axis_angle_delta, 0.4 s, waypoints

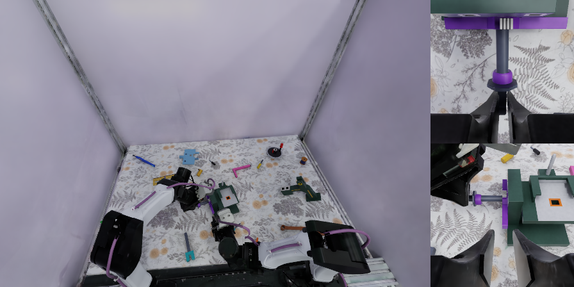R 218 35 127, 95 27 -13, 28 -96 1, 23. L 306 133 60, 14 -47 -87, -97 -26 -1, 9. Camera -95 53 879, 70 -5 -72, -9 -100 -2

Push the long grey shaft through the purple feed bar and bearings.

right position: 0.0 0.0 0.0; rotation: 0.96 -0.26 -0.09 0.1; gripper: 2.4
left position: 0.0 -1.3 -0.1; rotation: 0.73 0.25 0.64 0.3; gripper: 0.0
